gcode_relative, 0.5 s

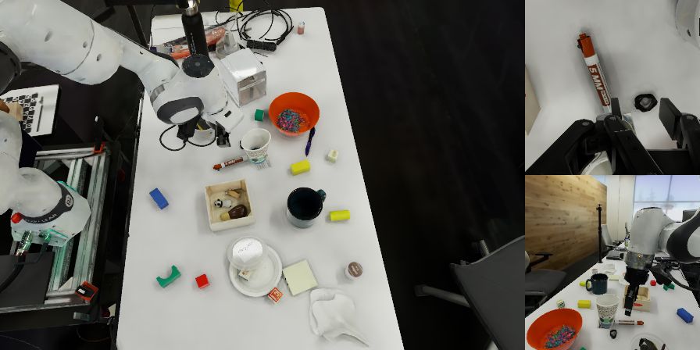R 495 195 106, 9 8 -99, 3 100 8, 42. Camera 565 -399 999, 3 45 -89, 100 -8 -1

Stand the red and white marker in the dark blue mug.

G91 G1 X-12.2 Y-20.1 Z-22.7 A-1.6 B-2.7 C8.1 S41.5
